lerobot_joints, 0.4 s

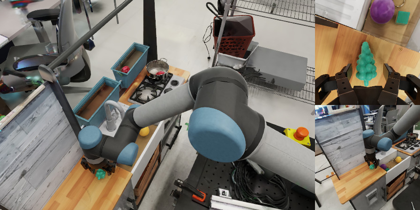R joints -169 -24 70 -140 -91 79, 733 279 35, 6 0 -100, -92 -38 -6, 58. Camera 327 539 975, 30 -56 -77, -88 -47 0
{"j1.pos": -168.8, "j2.pos": -24.1, "j3.pos": 70.4, "j4.pos": -139.9, "j5.pos": -90.6, "j6.pos": 78.9, "grip.pos": 68}

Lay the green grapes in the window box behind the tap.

{"j1.pos": -168.8, "j2.pos": -23.7, "j3.pos": 70.2, "j4.pos": -140.7, "j5.pos": -90.7, "j6.pos": 78.3, "grip.pos": 0}
